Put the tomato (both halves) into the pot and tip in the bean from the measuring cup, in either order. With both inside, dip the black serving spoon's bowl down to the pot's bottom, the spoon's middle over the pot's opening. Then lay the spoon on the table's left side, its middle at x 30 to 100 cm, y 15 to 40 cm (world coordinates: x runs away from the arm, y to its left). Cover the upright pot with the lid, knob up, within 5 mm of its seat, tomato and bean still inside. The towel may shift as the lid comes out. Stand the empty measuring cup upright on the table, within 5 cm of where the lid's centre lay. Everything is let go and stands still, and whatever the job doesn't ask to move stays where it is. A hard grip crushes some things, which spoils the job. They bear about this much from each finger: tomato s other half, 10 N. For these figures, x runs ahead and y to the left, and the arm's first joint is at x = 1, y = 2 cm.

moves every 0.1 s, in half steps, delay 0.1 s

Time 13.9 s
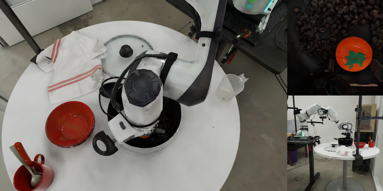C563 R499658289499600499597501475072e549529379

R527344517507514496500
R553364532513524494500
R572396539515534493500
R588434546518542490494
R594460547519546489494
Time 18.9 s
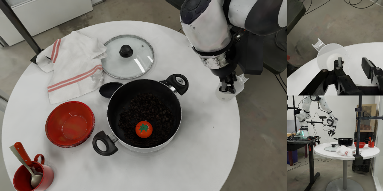C563 R576633324557582492473510404042e564488399

R500506500
R499506498
R500506497
R500504497
R503504497
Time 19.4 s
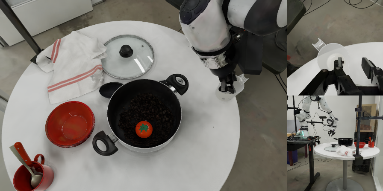C563 R576634325557582492472510404042e564488399

R502504499
hold
hold
hold
hold
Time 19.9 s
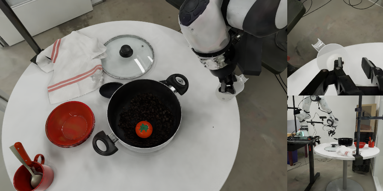C563 R576634324558581492473511404042e563490398

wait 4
R508526501
R518552500
R528578500
R533594499498498501500
R527580501
R516556500
R503528497
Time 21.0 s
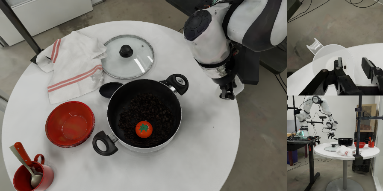C563 R582647325558581493473511404042e559496393

R495510497
R492502496
R493500498
R496500501500498503460
R496500501500498503460
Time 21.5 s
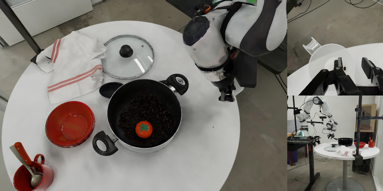C563 R582648324558581492473511404042e557498392

R497500503500498503460
R498500501500500503473
R498500501501502502488
R501500502500502500494
R501500502500502500494
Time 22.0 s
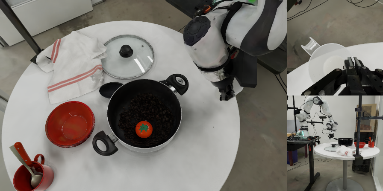C563 R581648324558581493474510404006e557498393

R501500502500502500494
hold
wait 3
R487454500501500504494
R475410498504500507494
R448376494506500516494
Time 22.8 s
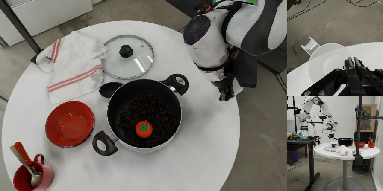C563 R580647323557582491472509404006e559495394

R426352499509498524494
R412348504513496528494
R407352505513496531494
R402364499514498532494
R396374491514498532494
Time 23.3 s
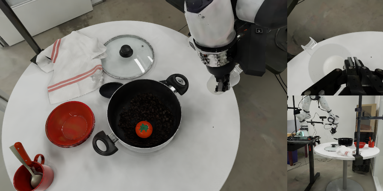C563 R564625321542590495471508405006e571483399

R396400488513498531494
R401422484513498528494
R409438482512498527494
R412452480512498527494
R411460478512500527494
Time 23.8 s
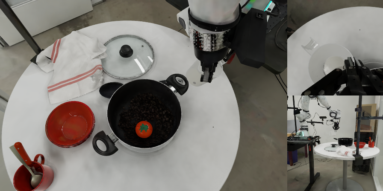C563 R544613319523597500469507405006e578478401

R408464478512500527494
R406472475512500527494
R403478472512500527494
R403484469512500524494
R401490466512500524494
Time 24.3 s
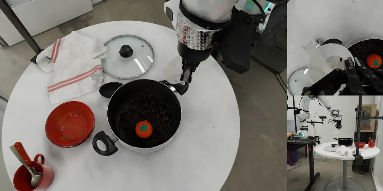C563 R527609317503600505468506406006e577479398

R398492465512500524494
R398492465513500525494
R398490468513502525494
R396488467513502528494
R395486468513502528494
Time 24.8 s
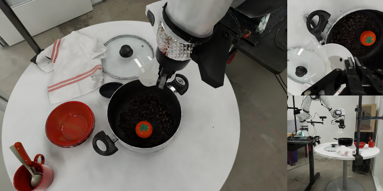C563 R509610314486598510467505406006e573484393

R395484468514502530494
R392484468514502532494
R399484470514502532494
R415488470517502538494
R429490471517504546494
